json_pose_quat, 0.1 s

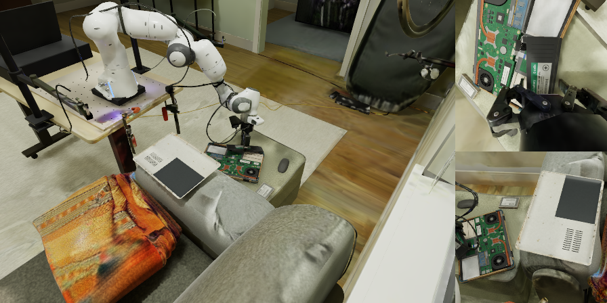R 519 318 1, 7 -31 -95, -61 74 -29, 88. Camera 1116 -738 1056, -42 62 -67, 83 56 0
{"arm": {"position": [0.519, 0.318, 0.001], "rotation": [0.019, 0.324, -0.932, 0.161], "gripper": 0.088}}

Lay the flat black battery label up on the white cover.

{"arm": {"position": [0.521, 0.319, -0.002], "rotation": [0.018, 0.326, -0.932, 0.161]}}
